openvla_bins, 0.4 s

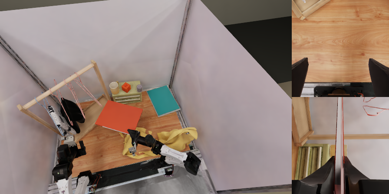R -127 260 1122, -95 -24 20, -2 -58 -81, 10. L -471 357 1027, -17 -26 95, 97 -19 12, 87. Camera 1334, 0 -56 -83

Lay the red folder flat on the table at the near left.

108 159 127 127 119 108 0 128 128 128 128 128 128 254
